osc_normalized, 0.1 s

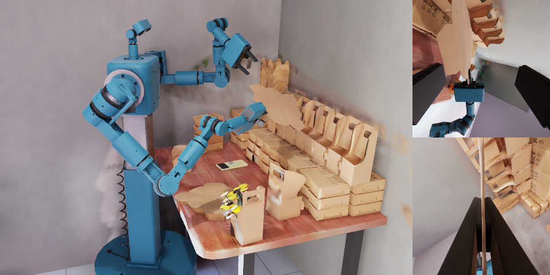R 596 -82 402, 58 81 0, -47 33 -82, 2. L 533 99 575, 67 -48 -57, 46 -33 82, 72. Camera 512 -1778 896, -9 93 -34, 99 10 0

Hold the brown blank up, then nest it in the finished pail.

[0.007, -0.002, 0.007, 0.000, 0.000, 0.000, 1.00, 0.000, 0.000, 0.000, 0.000, 0.000, 0.000, -1.00]
